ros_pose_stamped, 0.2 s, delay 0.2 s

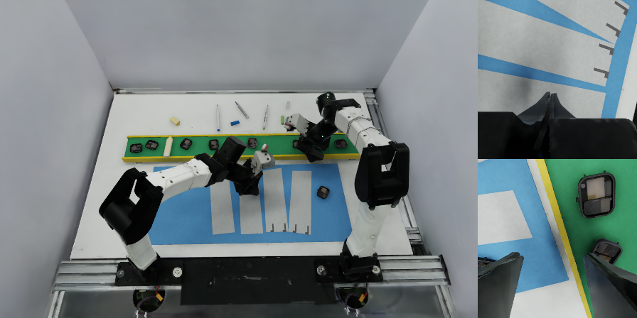R 393 -235 91, 13 33 -94, 95 -32 2, 62. L 240 -32 89, -1 -75 -66, -94 -23 27, 0. Camera -162 26 962, 52 0 -86, -1 -100 -1
right_pose: {position: {x: 0.3934, y: -0.2354, z: 0.0908}, orientation: {x: -0.799, y: -0.575, z: -0.149, w: 0.096}}
right_gripper: {position: 0.0617}
left_pose: {position: {x: 0.2395, y: -0.0318, z: 0.0887}, orientation: {x: 0.748, y: -0.519, z: 0.231, w: 0.342}}
left_gripper: {position: 0.0000}

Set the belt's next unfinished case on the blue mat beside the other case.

right_pose: {position: {x: 0.4413, y: -0.2058, z: 0.1007}, orientation: {x: -0.744, y: -0.635, z: -0.155, w: 0.137}}
right_gripper: {position: 0.0629}
left_pose: {position: {x: 0.2396, y: -0.0319, z: 0.0890}, orientation: {x: 0.748, y: -0.520, z: 0.231, w: 0.342}}
